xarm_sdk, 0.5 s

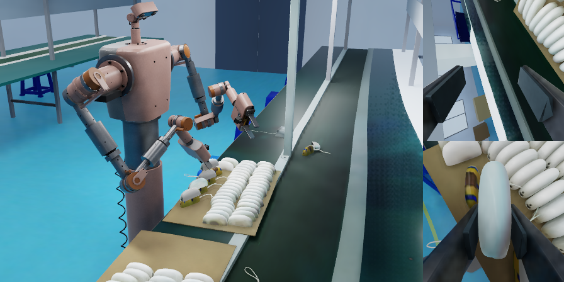R 294 53 95, 31 50 -81, 85 -52 0, 26. L 502 50 280, 61 -65 -45, -33 31 -89, 58. Camera 943 -1677 883, -32 88 -34, 94 34 0
right.set_servo_cartesian([293.8, 52.5, 95.3, 179.9, -35.9, 58.8])
right.set_gripper_position(288)
left.set_servo_cartesian([502.0, 49.7, 280.4, -116.7, -1.2, -135.9])
left.set_gripper_position(632)

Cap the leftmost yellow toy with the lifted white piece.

right.set_servo_cartesian([286.4, 128.3, 82.3, 179.1, -36.4, 60.1])
right.set_gripper_position(0)
left.set_servo_cartesian([499.9, 47.7, 277.7, -117.0, -0.9, -136.0])
left.set_gripper_position(629)
